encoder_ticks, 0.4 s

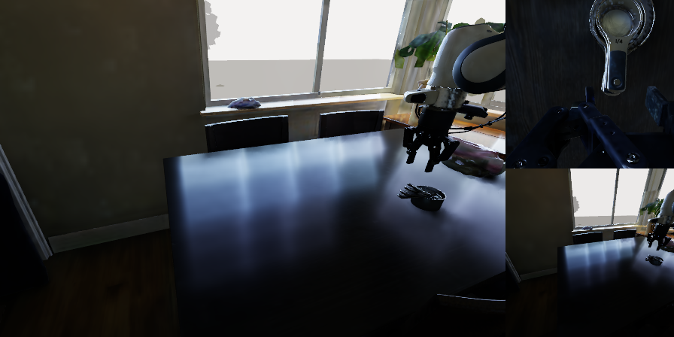R joints -72 37 52 -117 -39 135 -78, 547 -216 144, 1 2 -100, -99 15 -1, 54. Camera 208 516 444, 79 -43 -44, -47 -88 1
1226,2468,2644,718,1604,3580,1157,54

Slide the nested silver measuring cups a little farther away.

1221,2454,2645,707,1602,3577,1161,54
